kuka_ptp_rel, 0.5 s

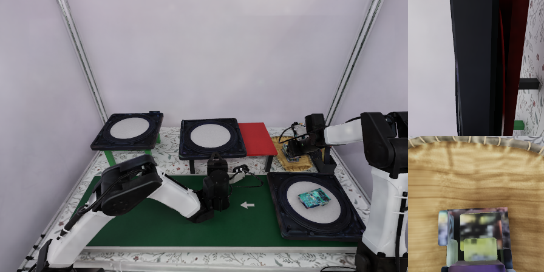R joints 1 116 71 -7 -4 -5, 502 -373 51, 62 9 -78, 14 -99 0, 49. L joints -66 138 80 61 -69 94, 358 -21 135, 100 5 2, 2 2 -100, 41. Camera -200 -4 667, 80 3 -60, 2 -100 -2

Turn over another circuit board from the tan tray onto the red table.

R: PTP_REL {A1 -0.17, A2 -6.16, A3 2.38, A4 -8.74, A5 0.23, A6 0.25}
R: GRIP(42.1)
L: PTP_REL {A1 -3.72, A2 -2.84, A3 -5.06, A4 2.50, A5 -2.87, A6 0.16}
L: GRIP(42.2)
